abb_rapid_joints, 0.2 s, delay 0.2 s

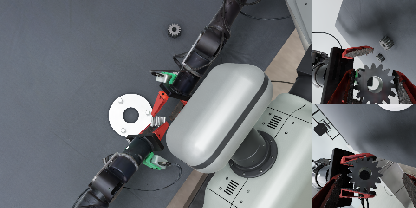R joints 6 132 -39 -43 -30 133, 240 -11 146, -1 88 -47, -59 -38 -71, 68. L joints -6 131 -40 35 29 126, 239 21 139, -2 -88 -47, 58 37 -73, 42. Camera 166 137 1205, 10 -14 -98, -81 -59 0
T_ROB_R: MoveAbsJ [6.1,132.5,-39.2,-42.6,-30.0,132.6], vmax, fine, tool0;
T_ROB_R: g_MoveTo 67.7;
T_ROB_L: MoveAbsJ [-6.1,130.9,-40.1,35.2,29.0,126.1], vmax, fine, tool0;
T_ROB_L: g_MoveTo 42.0;

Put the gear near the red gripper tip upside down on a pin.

T_ROB_R: MoveAbsJ [12.0,128.0,-40.2,-23.9,-29.9,97.1], vmax, fine, tool0;
T_ROB_R: g_MoveTo 67.9;
T_ROB_L: MoveAbsJ [-10.5,130.1,-41.4,37.6,32.3,91.0], vmax, fine, tool0;
T_ROB_L: g_MoveTo 0.0;
